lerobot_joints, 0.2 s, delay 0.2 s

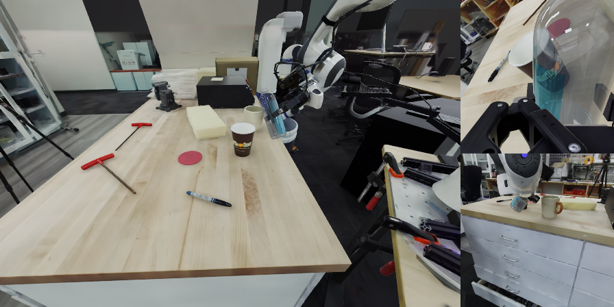R joints -24 33 -6 -120 79 103 65, 557 -61 108, 40 84 -36, 63 -54 -56, 66. Camera 329 550 364, 47 -68 -56, -83 -56 -1
{"j1.pos": -23.7, "j2.pos": 33.5, "j3.pos": -6.3, "j4.pos": -119.7, "j5.pos": 79.4, "j6.pos": 103.3, "j7.pos": 64.9, "grip.pos": 75}

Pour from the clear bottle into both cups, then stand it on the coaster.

{"j1.pos": -22.1, "j2.pos": 27.5, "j3.pos": -3.9, "j4.pos": -128.8, "j5.pos": 80.7, "j6.pos": 106.0, "j7.pos": 55.0, "grip.pos": 29}
